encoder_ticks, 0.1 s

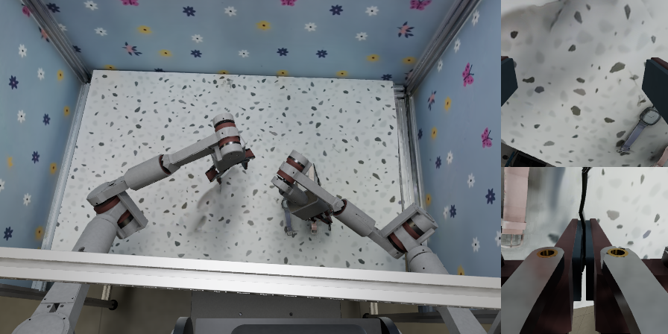R joints 145 -95 -142 -80 23 143 33, 355 -174 64, -6 -50 -86, 28 -84 47, 2. L joints -137 -88 153 -97 -47 113 -106, 472 108 139, -1 -1 -100, 51 -86 0, 77. Camera 77 55 1212, 36 0 -93, -1 -100 0
3693,963,438,1133,2315,3678,2421,2,491,1049,3787,940,1514,3333,839,77

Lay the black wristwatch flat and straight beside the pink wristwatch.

3697,952,425,1240,2268,3691,2479,0,496,1047,3794,927,1525,3339,834,78
